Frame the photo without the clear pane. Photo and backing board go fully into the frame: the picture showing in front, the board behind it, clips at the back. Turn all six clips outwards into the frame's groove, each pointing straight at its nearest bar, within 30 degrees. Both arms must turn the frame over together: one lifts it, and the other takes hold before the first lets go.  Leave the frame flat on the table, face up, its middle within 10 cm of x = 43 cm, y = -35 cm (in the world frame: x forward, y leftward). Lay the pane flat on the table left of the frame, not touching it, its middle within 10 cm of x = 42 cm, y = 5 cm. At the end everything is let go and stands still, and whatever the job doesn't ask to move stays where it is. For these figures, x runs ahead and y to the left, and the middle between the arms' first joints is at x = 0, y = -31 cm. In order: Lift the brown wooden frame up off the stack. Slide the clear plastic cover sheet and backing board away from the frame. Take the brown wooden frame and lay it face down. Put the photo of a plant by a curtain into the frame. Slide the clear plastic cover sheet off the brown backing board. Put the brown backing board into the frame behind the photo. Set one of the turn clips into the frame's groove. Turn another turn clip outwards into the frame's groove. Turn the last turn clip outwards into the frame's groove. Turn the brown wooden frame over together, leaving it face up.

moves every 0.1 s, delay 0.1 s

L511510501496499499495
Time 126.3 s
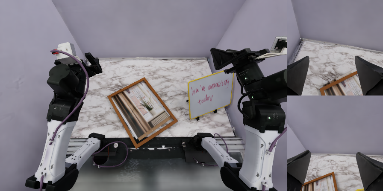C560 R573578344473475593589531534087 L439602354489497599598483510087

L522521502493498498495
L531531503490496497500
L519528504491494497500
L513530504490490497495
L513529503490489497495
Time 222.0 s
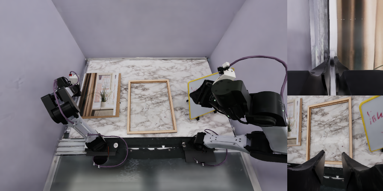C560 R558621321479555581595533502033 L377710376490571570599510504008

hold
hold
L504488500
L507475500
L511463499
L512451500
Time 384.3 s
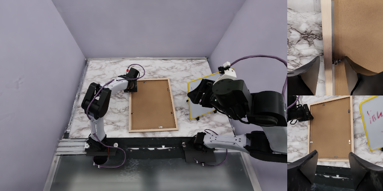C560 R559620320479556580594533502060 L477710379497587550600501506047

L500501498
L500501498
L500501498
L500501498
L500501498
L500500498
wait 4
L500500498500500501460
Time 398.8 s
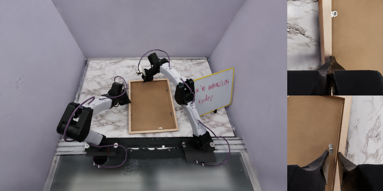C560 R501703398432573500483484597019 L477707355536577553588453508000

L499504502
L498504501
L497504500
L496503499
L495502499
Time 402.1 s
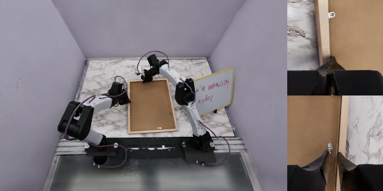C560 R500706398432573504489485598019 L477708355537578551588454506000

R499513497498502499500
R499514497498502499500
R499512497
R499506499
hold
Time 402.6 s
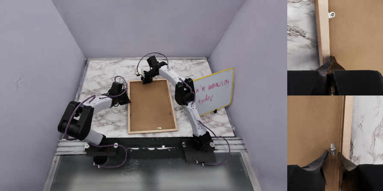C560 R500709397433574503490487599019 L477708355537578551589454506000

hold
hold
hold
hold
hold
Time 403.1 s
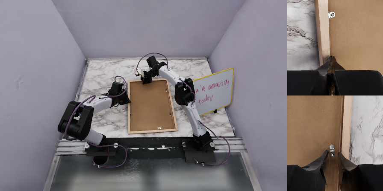C560 R500709398432574504491486599019 L477708355537578551589454506000

hold
R500502499
R499504499500500499500
R499505499
R498505500
R497505500
R497504499
R497503499
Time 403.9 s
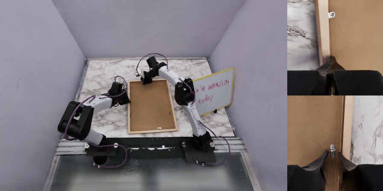C560 R500710398433574504491486599019 L477708355537578551589454506000

R498503499
R498503499
R498503499
R498503499
R498503499
R499503499
R500503500
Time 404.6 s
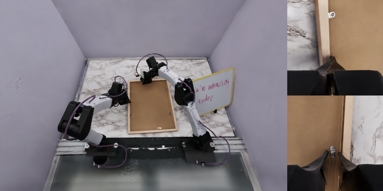C560 R499710397433574504491486599019 L477708355537578551589454506000

R500503500
R501503500
R501503500
R501502500
R501503500
R501503500
R501502500
R501503500
R501502500
R500502500
R500502502499500499481
R500503504499500499481
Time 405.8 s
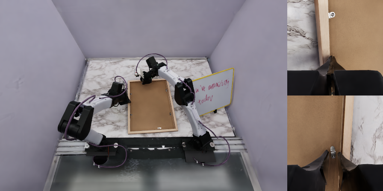C560 R499710397433574504491486599015 L477708355537578551589454506000

R500502503499500499489
R500503502499499499492
R501502501499499499492
R501502501499499500492
R501502499
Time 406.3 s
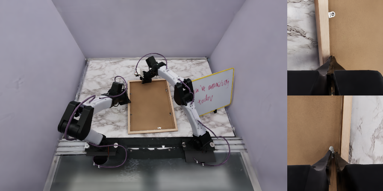C560 R499710398433574504491486599008 L477708355537578551589454507000

R501502498
R500502497
R501502496
R501502497498507501492
R501502499497516502492
R501502500496523502492
R502502501494527502492
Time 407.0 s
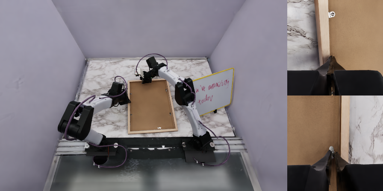C560 R499710398432572510500486599008 L477708355537578551589454507000

R502502502493530502492
R503502502493532502492
R503503502493533502492
R503503502493533502492
R504503502493533502492
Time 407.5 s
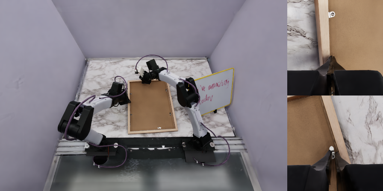C560 R499710400436571529532490594008 L477708355537578551589454507000

R504503502493533502492
R505503501494533502492
R505503501495533502492
R506503501496533502492
R506503501497534502492
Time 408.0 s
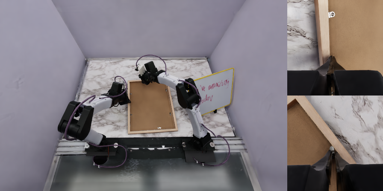C560 R499710401446572545560495580008 L477708355537578551589454507000

R507503501497534502492
R508504501497534502493
R508504501498534502493
R508503500498534502493
R509504501499534502493
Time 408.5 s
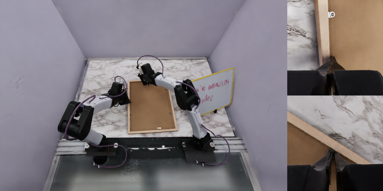C560 R500710402464572560584497554008 L477708355537578551589454507000

R509504501499534502493
R508504502499534502493
R507504503498534501493
R508504503499534501493
R508503504499533501493
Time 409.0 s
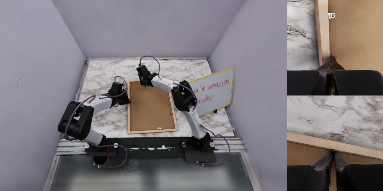C560 R502710402488572568598499518008 L477709355537578551589454507000

R508504502500525501493
R507504502500517501493
R506504501501511500493
R505503501501507499493
R505503501501505498493
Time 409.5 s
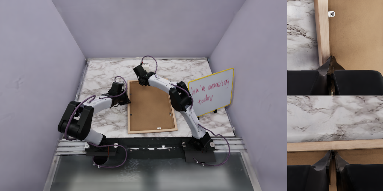C560 R502710402499572569600501500008 L477709355537578551589454507000

R505504501500504498493
R504503501500503498493
R504503501500502498493
R504503501
R504503501
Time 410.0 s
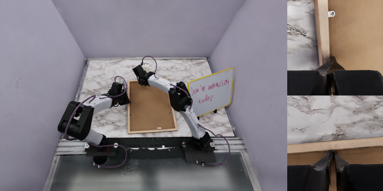C560 R502710402501572569600501497008 L477709355537578551589454507000

R504503501
R503503501
R502503500
R502503500
R502503500
R501502500
R501503499
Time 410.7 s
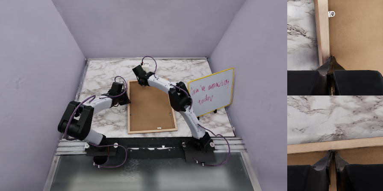C560 R502710402502572570600501496008 L477709355537578551589454507000

R501503499
R501502499
R500502499
R500502499
R501502499
R501502499
R500502499
R500502499500500499514 L501497501
R501502499500500499514 L501494501
R501502499500500499513 L500491501
L499487501
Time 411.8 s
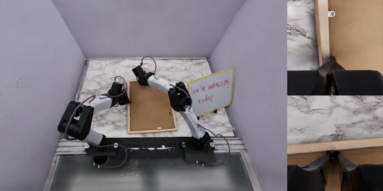C560 R502710403503571570600499497021 L477709355537578551589454507000

R500499499 L497487501
R500497499 L495488501
R500495499 L494489501
R500493499 L494491500
R500486498 L495495499
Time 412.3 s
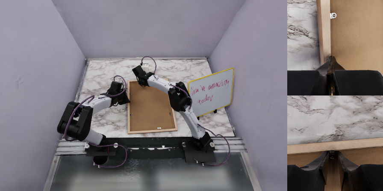C560 R502710403503571570600499497021 L475708356535578551589454508000

R500479498 L499498498
R505471487498498500500 L501499497
R510463477498495500500 L501501497
R512458471498494501500 L501503497
R512459462496487500500 L501505497
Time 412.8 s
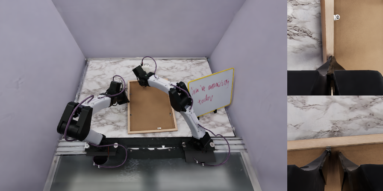C560 R506710399505574568600495498021 L474707356535578552589455508000

R504460461497481502500 L501508496
R495461474499483505500 L500509495
R490461473500480507500 L500509494
R485461473500477508500 L500508494
R486465475500480508500 L500508493
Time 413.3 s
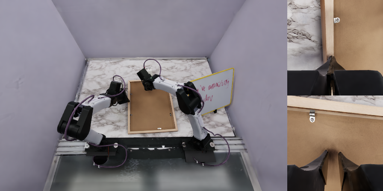C560 R515710383501582558598486517021 L475707357536577553588454507000

R484463473500478508500 L500508493
R484463471500476508500 L499508492
R486466476500481508500 L499508492497501500500
R486466472499479508500 L499508491496501501500
R486467469499477508500 L498508491496500501500
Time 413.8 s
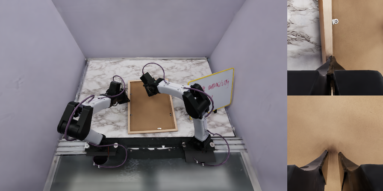C560 R517708372493586550592486537021 L475707358537575554588452505000

R488470473499481507500 L498508491496500502500
R488470468498478507500 L498508492496500502500
R488470466497477507500 L498508492496500502500
R490474471498481507500 L497507492496500502500
R492474465497479506500 L497507492496500502500
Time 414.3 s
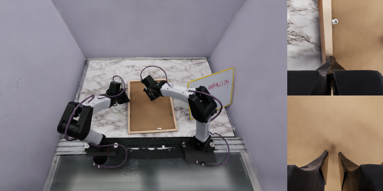C560 R519707359484590540579488560021 L475707358538575555588452505000

R492474463496477506500 L497507492496500502500
R492476469497481506500 L497507492496500502500
R493476464495479505500 L497507492496500502500
R493477461495477505500 L498507492496500502500
R493479467495481505500 L498507492496500502500
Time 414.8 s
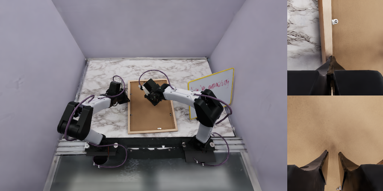C560 R520706350480593531566490574021 L475707358538575555588452505000

R495479461494479505500 L498507492496500502500
R495478459494477505500 L497507492496500502500
R495480466495481505500 L497507492496500502500
R496480461494479505500 L497507492496500502500
R496481459493478505500 L497507492496500502500
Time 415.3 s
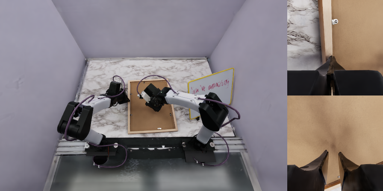C560 R523706337479596518547494588021 L475707358538575555588452505000

R497482465494482505500 L497507492496500502500
R497482459493480504500 L498507492496500502500
R498482457492478504500 L498507492496500502500
R497483464493482505500 L498508492496500502500
R499484458491480504495 L497507492496500502500
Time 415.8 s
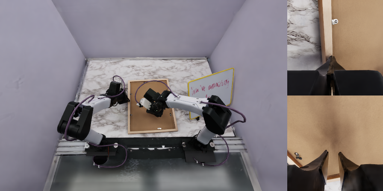C560 R525706325481598505526500596021 L475707358538575555588452505000

R500484458491480504495 L497507492496500502500
R499484462492483504500 L497507492496500502500
R499485462492483504500 L497507492496500502500
R499485466492485505500 L497507492496500502500
R499486466492486505500 L498507492496500502500
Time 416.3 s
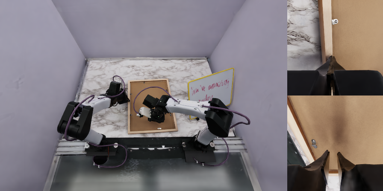C560 R528706314486599493504507600017 L475707358538575555588452505000

R499486468492487505500 L498507492496500502500
R496489475494491506500 L498507492496500502500
R495493481495494507500 L497507492496500502500
R494495486495497507500 L497507492496500502500
R491495489496498508500 L497507492496500502500
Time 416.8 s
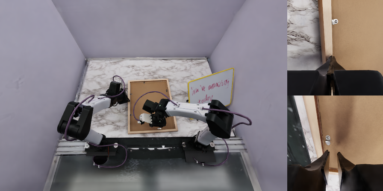C560 R531707307491599487494512599017 L475707358538575555588452505000

R487495491497498509500 L497507492496500502500
R487497491497498509500 L497507492496500502500
R487497491497498509500 L497507492496500502500
R487495491497498509500 L498507492496500502500
R486492492497499509500 L498507492496500502500
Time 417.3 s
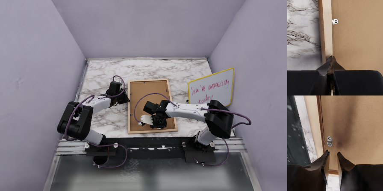C560 R531709307490599487493512599017 L475707358538575555588452505000

R486491492497499508500 L498508492496500502500
R486490492497499508500 L497507492496500502500
R486490492497499508500 L497507492496500502500
R488490493497500507500 L497507492496500502500
R490491496498500506500 L497507492496500502500
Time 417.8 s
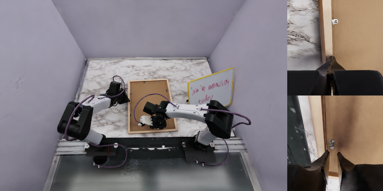C560 R530709305488598485491514599017 L475707358538575555588452505000

R493492499499501505500 L497507492496500502500
R495494500500501503500 L497507492496500502500
R496497501 L498507492496500502500
R498499502 L498507492496500502500
R498499502 L498507492496500502500
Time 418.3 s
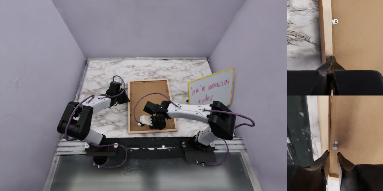C560 R528707304483597484490515598017 L475707358538575555588452505000

R498499502 L497507492496500502500
R498499502 L497507492496500502500
R499499502 L497507492496500502500
L497507492496500502500
L497507492496500502500
L498507492496500502500
R498501502500502499500 L498507492496500502500
R496502504501504499500 L498507492496500502500
R494503505501506498500 L497507492496500502500
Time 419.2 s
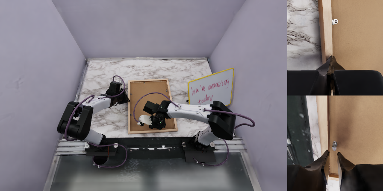C560 R527706305482597484492514599017 L475707358538575555588452505000

R495505504500506498500 L497507492496500502500
R498506503500505497500 L497507492496500502500
R500506502500503497500 L497507492496500502500
R502505502 L497507492496500502500
R502505502 L497507492496500502500
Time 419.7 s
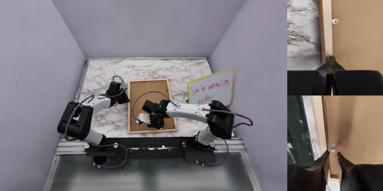C560 R525706305481597485497515599017 L475707358538575555588452505000

R502506502 L498507492496500502500
R502506502 L498507492496500502500
R502505502 L498507492496500502500
R501503501 L497507492496500502500
L497507492496500502500
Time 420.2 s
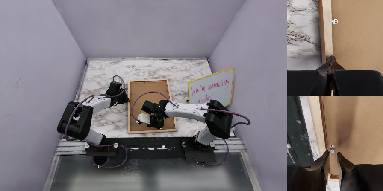C560 R525708306483597485498515599017 L475707358538575555588452505000

L497507492496500502500
L497507492496500502500
L497507492496500502500
L498507492496500502500
R500500499500500501500 L498507492496500502500
R500501498 L498507492496500502500
R500503498 L497507492496500502500
R501506498 L497507492496500502500
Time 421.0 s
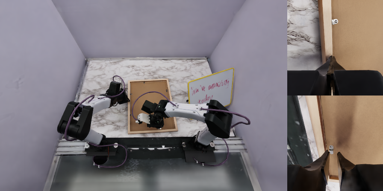C560 R525708306482597486498514599017 L475707358538575555588452505000

R503508498 L497507492496500502500
R504510497 L497507492496500502500
R506510496 L497507492496500502500
R508510495 L497507492496500502500
R508509495 L498507492496500502500
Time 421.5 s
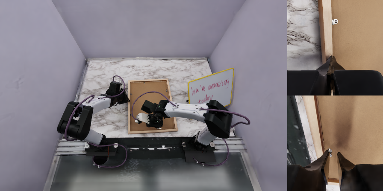C560 R523708307480597487498513599017 L475707358538575555588452505000

R508508495 L498507492496500502500
R508507495 L498507492496500502500
R508507495498499498500 L497507492496500502500
R508506495 L497507492496500502500
R505504497 L497507492496500502500
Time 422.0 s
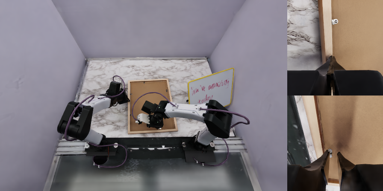C560 R525710306482597486498513599017 L475707358538575555588452505000

R501501498 L497507492496500502500
R499500500 L497507492496500502500
L497507492496500502500
L498507492496500502500
L498507492496500502500
